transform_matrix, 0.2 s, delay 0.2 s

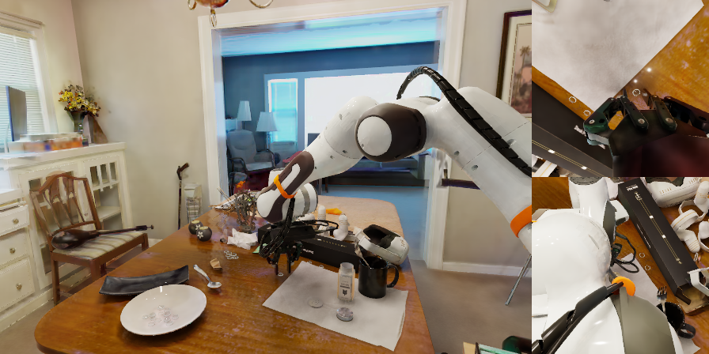R 619 -329 22, 0 -1 -100, 76 65 -1, 39. Camera 225 542 535, 45 -87 -20, -89 -46 -1
matrix: -0.654 0.757 -0.004 0.619 0.757 0.654 -0.009 -0.329 -0.004 -0.009 -1.000 0.022; gripper: 0.039

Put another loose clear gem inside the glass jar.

matrix: -0.644 0.765 0.002 0.627 0.765 0.644 -0.002 -0.327 -0.003 0.000 -1.000 0.013; gripper: 0.038
